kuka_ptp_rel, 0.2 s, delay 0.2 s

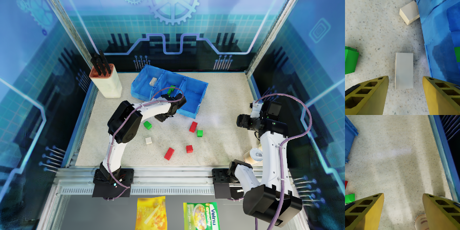R joints -20 53 47 -51 -5 -7, 235 -373 175, 55 -10 -83, -20 -98 -1, 61. L joints -44 124 91 -53 -31 -104, 360 71 51, 40 33 -85, 83 -53 18, 50. Camera -113 2 847, 50 0 -87, 0 -100 0

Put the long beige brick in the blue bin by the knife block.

R: GRIP(60.3)
L: PTP_REL {A1 -0.01, A2 0.14, A3 -0.03, A4 0.37, A5 0.00, A6 0.04}
L: GRIP(48.9)
